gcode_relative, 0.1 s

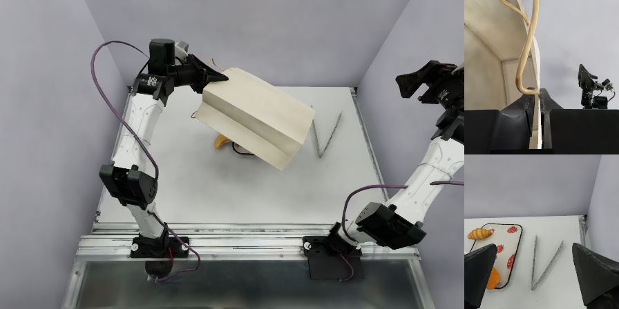R 342 -435 481, 99 10 -13, 8 -99 -14, 87. L 413 80 411, 51 -80 -33, 16 -29 94, 3. Camera -168 64 963, 50 -1 -87, -1 -100 1

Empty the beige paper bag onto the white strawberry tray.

T2 G91 G1 X0.4 Y7.6 Z1.0 A3.0 B-2.7 C1.1 S0.0
